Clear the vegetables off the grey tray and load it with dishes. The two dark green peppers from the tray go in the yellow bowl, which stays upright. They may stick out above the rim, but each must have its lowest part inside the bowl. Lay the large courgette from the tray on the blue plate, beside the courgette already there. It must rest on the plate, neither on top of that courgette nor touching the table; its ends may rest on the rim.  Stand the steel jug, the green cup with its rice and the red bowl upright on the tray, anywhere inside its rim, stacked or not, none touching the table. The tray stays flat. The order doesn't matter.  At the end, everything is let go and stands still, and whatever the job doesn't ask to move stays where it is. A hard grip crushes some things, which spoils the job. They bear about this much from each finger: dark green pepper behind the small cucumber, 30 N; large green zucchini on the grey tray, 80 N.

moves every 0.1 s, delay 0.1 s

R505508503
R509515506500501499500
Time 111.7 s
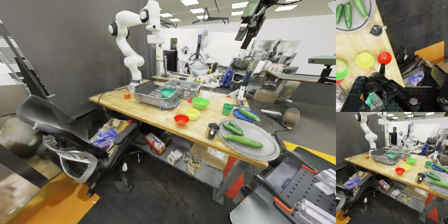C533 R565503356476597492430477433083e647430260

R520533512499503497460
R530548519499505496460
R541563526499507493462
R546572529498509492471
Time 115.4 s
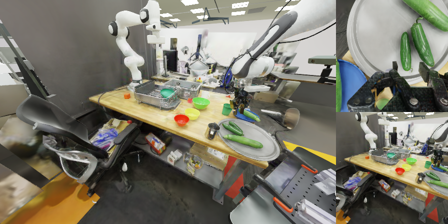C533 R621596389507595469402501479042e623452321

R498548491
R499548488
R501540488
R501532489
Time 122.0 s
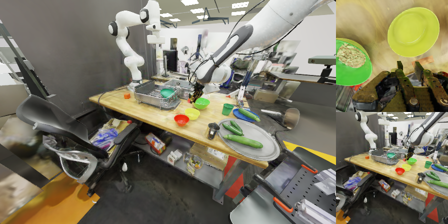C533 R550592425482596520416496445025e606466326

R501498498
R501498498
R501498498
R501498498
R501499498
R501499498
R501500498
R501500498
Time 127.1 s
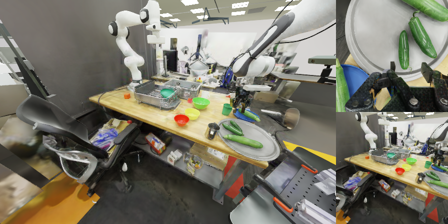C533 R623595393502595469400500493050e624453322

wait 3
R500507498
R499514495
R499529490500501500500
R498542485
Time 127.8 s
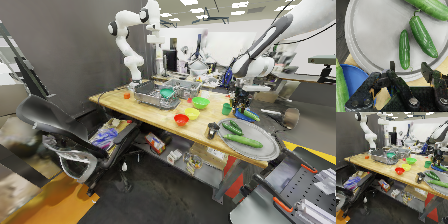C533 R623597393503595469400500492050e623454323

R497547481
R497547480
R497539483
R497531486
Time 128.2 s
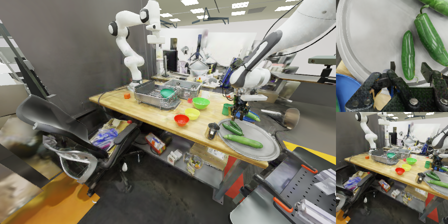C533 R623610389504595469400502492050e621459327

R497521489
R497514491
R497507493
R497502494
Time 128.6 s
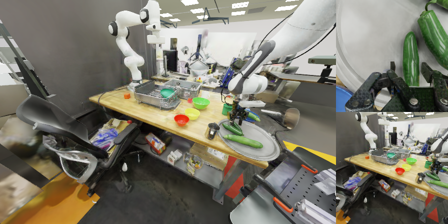C533 R623617386504595469400502493050e620463330

R497500495
R497499495
R497499495500501503476
R497500495500501502476
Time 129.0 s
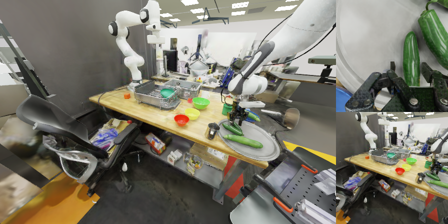C533 R623618386504595469400502494049e620463330

R498499495500500502479
R499499496500500501488
R500498497
R500498497
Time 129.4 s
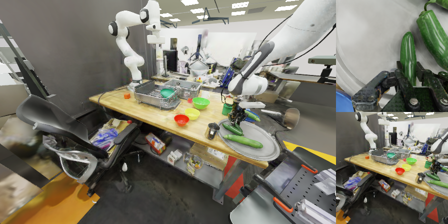C533 R623618386502595469400501494026e620463330

R500497498
R500497498
R500497499
R500498499
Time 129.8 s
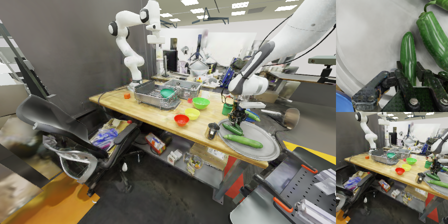C533 R623618385502595469400500494026e621463330

hold
hold
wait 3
R500500501500500500507
R500500501500500500507
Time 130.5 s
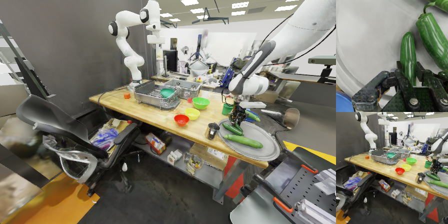C533 R623618385502595469400500494027e621463330

R500500501500500500505
hold
hold
hold
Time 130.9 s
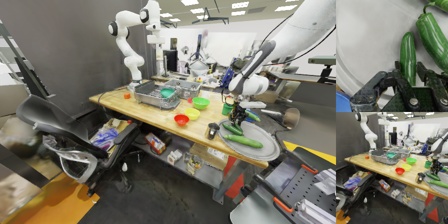C533 R623618385502595469400500494033e621463330

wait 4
R500500500500500500492
R500500500500500500492
R500500500500500500494
hold
hold
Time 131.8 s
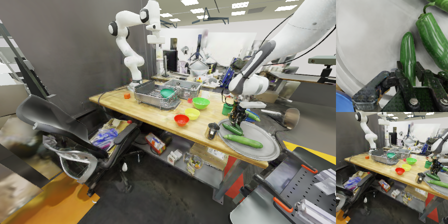C533 R623617385502595469400500494025e621462329

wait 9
R503493500
R505485500
R508466501
R510449501501500500500
R488444508503499500500
R465445515506498500500
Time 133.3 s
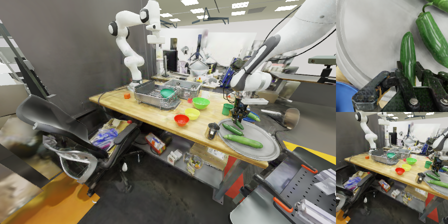C533 R624610388501596471400499495026e622459327

R443457521509498500500
R431469523512499499500
R426481527514499499500
R426488533517500500500
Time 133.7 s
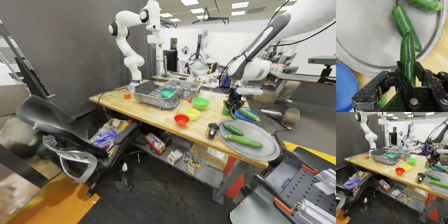C533 R607597395499598482400497492026e619452319

R427493537518500500500
R428496540518501501500
R427499542518501501500
R426503544518501501500
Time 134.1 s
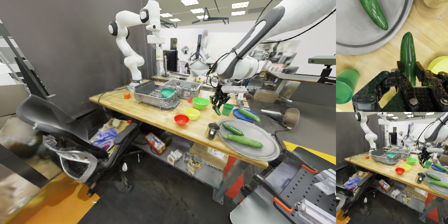C533 R584592404496600500401496490026e612453316

R425506545518500500500
R424508545517500500500
R431509543514501499500
R439510541512501499500
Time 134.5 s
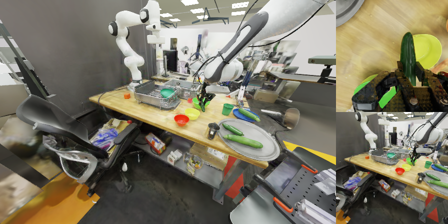C533 R561590414492598517401494489026e603458316

R454510535509501499500
R466510530507501498500
R481510523505501498500
R491509517503501498500
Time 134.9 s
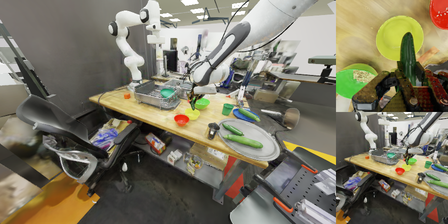C533 R547591420491597524401494488026e596464317

R496508512502501498500
R498507510
R498507508
R498507507
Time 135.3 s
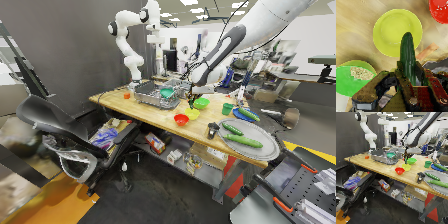C533 R546591423491596525401494488026e595467318

R499508505
R499506503
R499503502
hold
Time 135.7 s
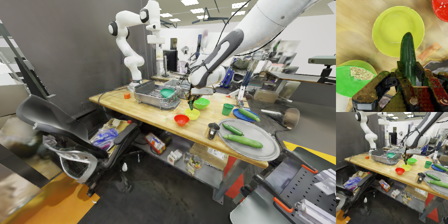C533 R545593424493596526401496489026e594468319

hold
R501498499
R501499498
R501499497
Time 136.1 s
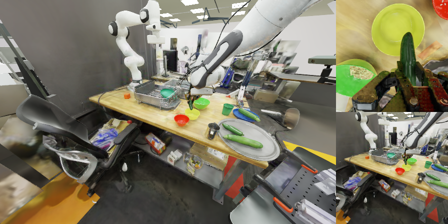C533 R545593425493596526401496489026e594469319

R501499497
R501499497
R501499497
R501499497
R501499497
R501499497
R502499497
R502499498
R501499498
R501499498
R501499498
R501499498
R500506496
R500514495
R499527492500499499500
R498538492
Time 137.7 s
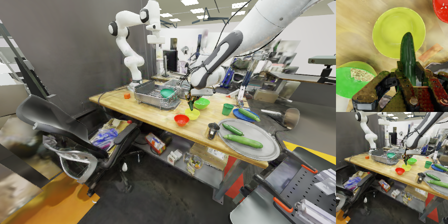C533 R546595423494597525401497489026e594469319

R497543495
R496543498503499501500
R495536502503499502500
R494528504503500502500
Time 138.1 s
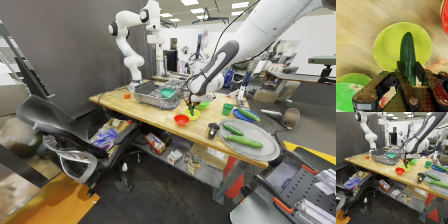C533 R547604419496597524401499487026e592473320

R493518506503500503500
R492511508503500503500
R491507509503500503500
R492506509503500503500
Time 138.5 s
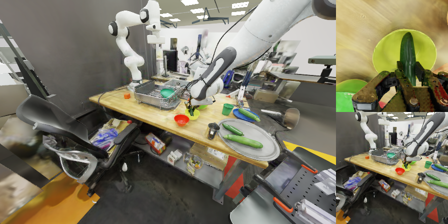C533 R548608418497597524401500487026e591475321

R492506509503500503509
R492506509503500503509
R493506508502501503507
R494506507502501502500
R496505505
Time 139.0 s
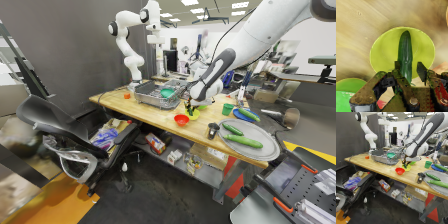C533 R546609419495597526401499487035e590476321

R498503504
R499501502
hold
hold
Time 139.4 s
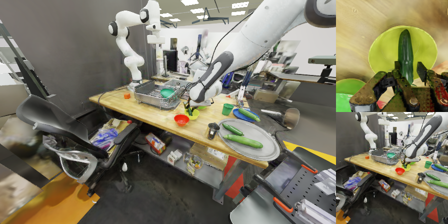C533 R545610420494596527401498487035e590478322

hold
R501499498
R501499498
R501499498
R501499498
R501499498
R501499498
R501499498
R501499498
R501499498
R501499498
R501499498
R501499498
R501499498
R501499498
R501499498
R501499498
R501499498
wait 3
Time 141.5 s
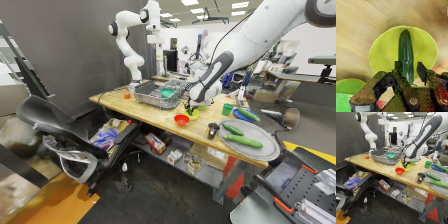C533 R545610420494596527401498488034e590478322

hold
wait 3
R500492499
R501484498
R506467492498499500500
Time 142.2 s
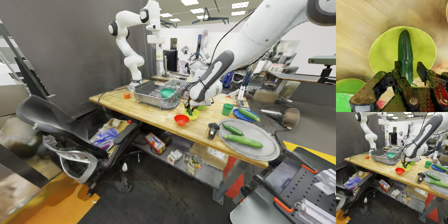C533 R545609420494596527401497488034e590476321

R511452487497498499500
R533451474491493498521
R553455462486488496521
R571469454481484494519
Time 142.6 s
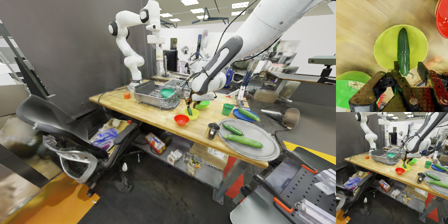C533 R548598417494597523401497485041e595468318

R579479450478481493511
R581488450476479492500
R579494452476477491500
R577498455477478490500
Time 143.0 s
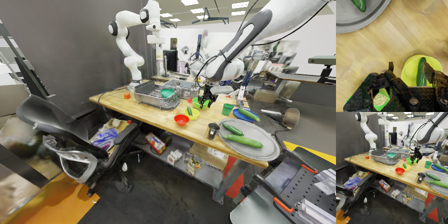C533 R571593403499600500405499468056e607455316

R575501458479478489500
R567503464484482491500
R561503470487485492500
R548502479492490494500
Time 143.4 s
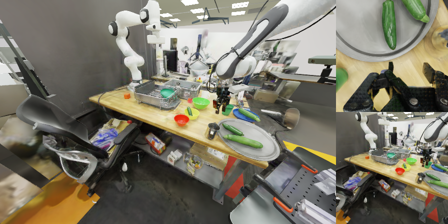C533 R592594389511597479414499449056e614452316

R538500487495493495500
R524497496498496497500
R515496501499497498500
R510495505
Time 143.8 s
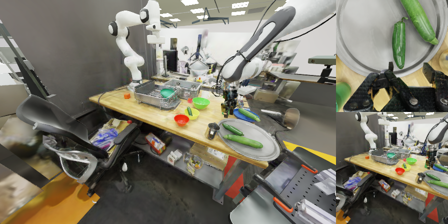C533 R601595383516595474417499444056e616450316

R508495507
R508495508
R508495508
R507496508
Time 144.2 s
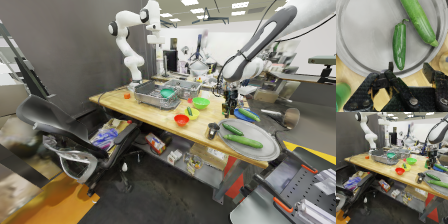C533 R602595383517595474418499443056e616450315

R505497507
R502499505
R499500504
R498501503
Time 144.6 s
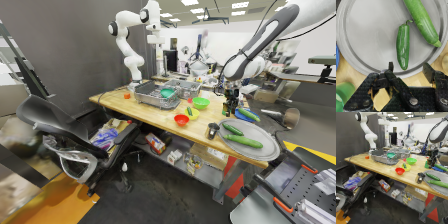C533 R604594384517595474418500443056e617450315

R498502502
R498502501
R499503501
R499503500
R499503500
R499503500
R499503501
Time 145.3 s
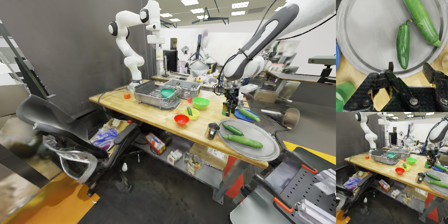C533 R604594384517595474418500443056e617450315

R498502501
R498501501
hold
hold
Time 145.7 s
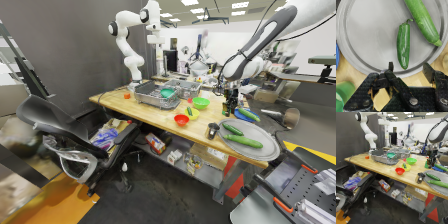C533 R604594384518595474418500443056e616450316

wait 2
R501507498
R503514496
R505529492
R507542490
R507548489
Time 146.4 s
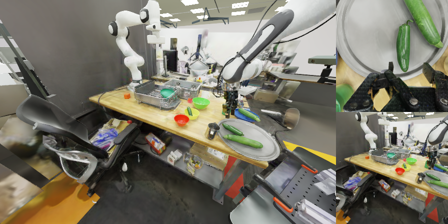C533 R604598383519594473418500442056e615452317

R507549488
R506542490
R505534492502501502500
R503524494503501503500
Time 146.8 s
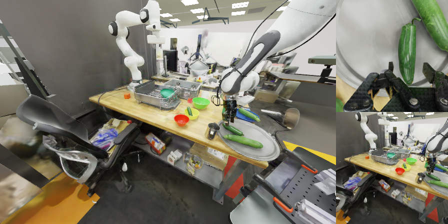C533 R607611380521594473419501441056e613458322

R502517496503501503500
R500510497502501503500
R500505498502502503500
R499502498502502504500
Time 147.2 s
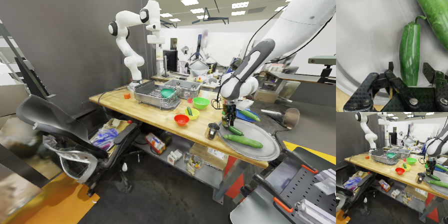C533 R608616379521594473419501441056e611461324

R499501499502502504500
R499502499502502504460
R499502499502501503460
R500501498502501503460
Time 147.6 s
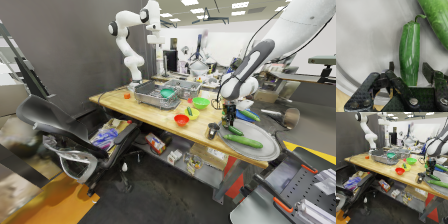C533 R607617379520594474419501442049e612461325

R500500497501501502460
R500499497501501501464
R500498497500500501464
R500498497500500500464
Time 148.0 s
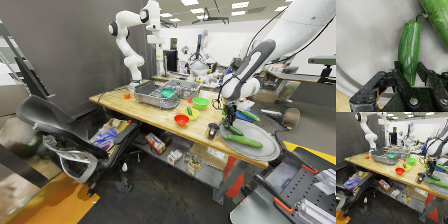C533 R608617379518595475418500442035e612461325

R500498497
R500499498
hold
hold
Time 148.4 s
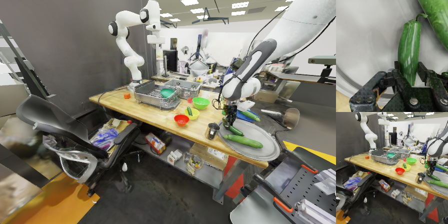C533 R608617379518595475418500442035e613460324

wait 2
R500490500
R500480500
R496460505502502501490
R492442510503504501490
R482429522506509503490
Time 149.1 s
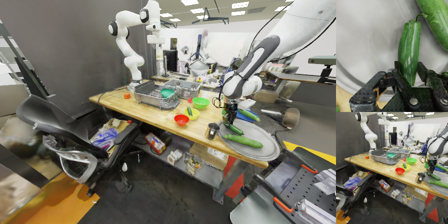C533 R607613380516596476418500442035e614457322

R474423532509514504490
R465427541513518505490
R460433546515521505490
R454442552517523505490
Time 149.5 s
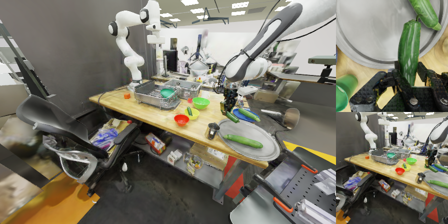C533 R598592390508599486412500453035e618448314

R451449557519525504490
R447457564522526503490
R445463567523526502490
R442475570523525500490
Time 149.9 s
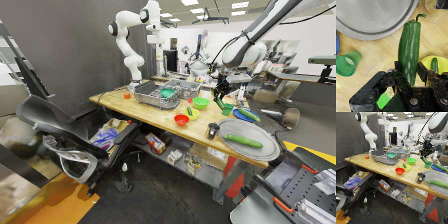C533 R583575405500600505403501476035e616445308

R440486574523524498490
R443517569521522496490
R445542563520521495490
R460565546517516494490
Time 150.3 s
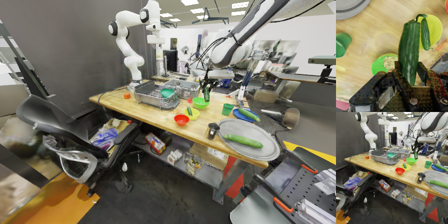C533 R567570420501597525400501501035e607450309

R472576532515513493490
R483573520511507494490
R490563514508504495490
R492549512506501496490
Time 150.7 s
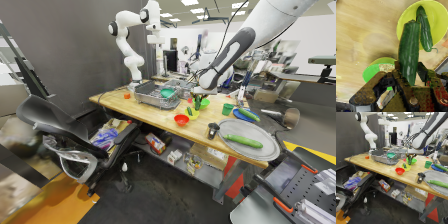C533 R559591424508594534401503514035e593465314

R493538512505500497490
R493527512504499497490
R492521510504499498490
R492514510503499498490
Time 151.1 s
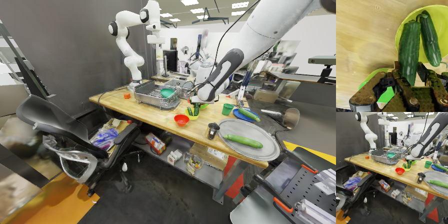C533 R559602424509593536401504516035e588473316

R492509509503499498490
R492505509503499498490
R492504509503499498490
R492504509503499498514
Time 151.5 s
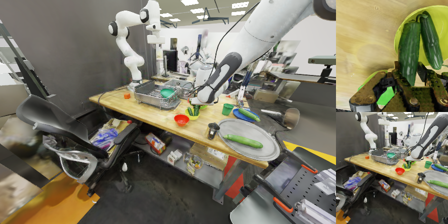C533 R559604424509593536401504515035e587474317

R492503509503499498508
R493503508502500498508
R496503506
R499503504
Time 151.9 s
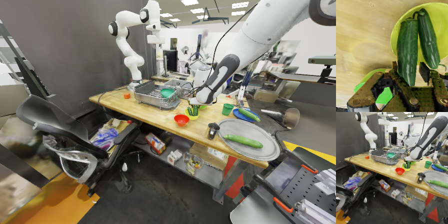C533 R557605426510592538401504515043e586476317

R502502501
R503500500
R503498498
R502498498
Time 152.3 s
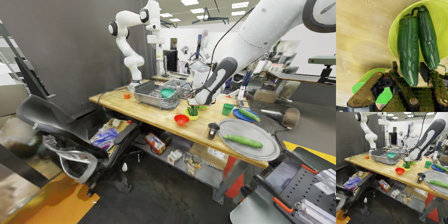C533 R557606427510591539401505515043e585478317

R502498497
R501499497
R501499497
R501498497
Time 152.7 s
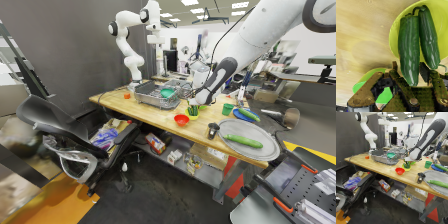C533 R557606427511592539401505515043e585478317

R500498497
R500498498
R500498498
R500498498
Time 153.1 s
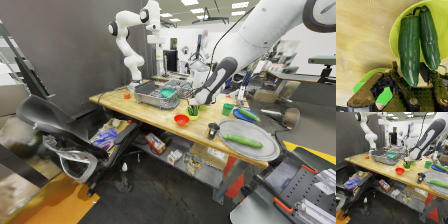C533 R557606427511592538401506515043e585478317

R500499498
R500499498
R500500498
R500501498
